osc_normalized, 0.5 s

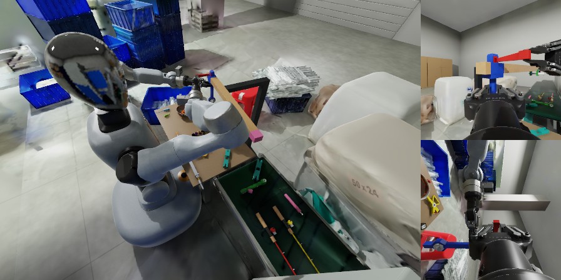R 452 245 809, 49 87 0, -1 0 100, 18. L 544 241 732, 59 -80 9, -80 -59 0, 20. Camera 75 -585 1304, 32 57 -76, 87 -49 0

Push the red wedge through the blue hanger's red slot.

[0.040, -0.002, -0.004, 0.000, 0.000, 0.000, 1.00, 0.000, 0.000, 0.000, 0.000, 0.000, 0.000, 1.00]
